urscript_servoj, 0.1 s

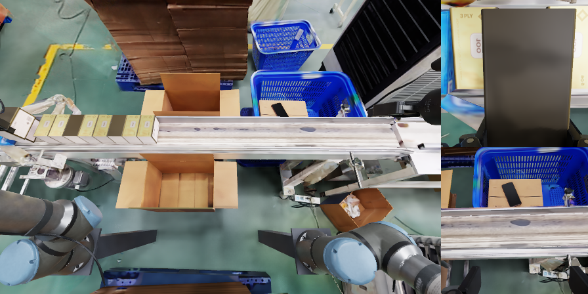R joints -74 -55 -111 -79 83 15, 373 -543 414, 46 -2 -89, -2 -100 1, 88. L joints -41 -100 -104 -66 91 49, 450 792 161, 0 0 -100, 0 -100 0, 68. Camera 102 -91 816, 39 -1 -92, 0 -100 1
servoj([-1.2889, -0.9565, -1.9398, -1.3791, 1.4461, 0.2683]) # right
rq_move(0) # right
servoj([-0.7217, -1.7518, -1.8087, -1.1561, 1.5966, 0.8503]) # left
rq_move(58) # left

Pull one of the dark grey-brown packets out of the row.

servoj([-0.7218, -1.7419, -1.7897, -1.1833, 1.5966, 0.8502]) # left
rq_move(123) # left
